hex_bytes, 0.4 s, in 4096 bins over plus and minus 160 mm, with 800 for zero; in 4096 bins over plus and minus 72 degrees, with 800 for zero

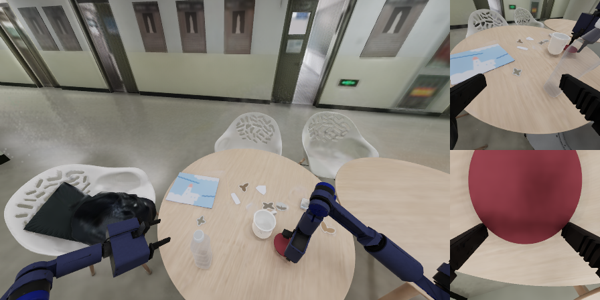R 269 683 244, 1 100 -1, 64 0 77, 82. L -226 556 254, 70 46 55, 65 -8 -76, 82. Base. Camera 725, 0 61 79, 100 0 0

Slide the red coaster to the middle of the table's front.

8317568017FC8087D3824800800800800800800007800800800
